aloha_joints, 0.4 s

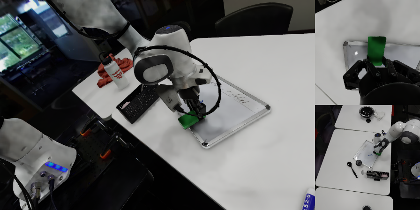R joints -24 42 -6 -121 11 162 -16, 473 -280 46, -2 1 -100, 41 91 1, 49. Camera 172 -594 508, 37 70 -61, 62 -68 -39
[-0.423, 0.733, -0.096, -2.106, 0.192, 2.821, -0.281, 0.56]

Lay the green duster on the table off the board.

[-0.360, 0.614, -0.078, -2.347, 0.177, 2.963, -0.292, 0.10]
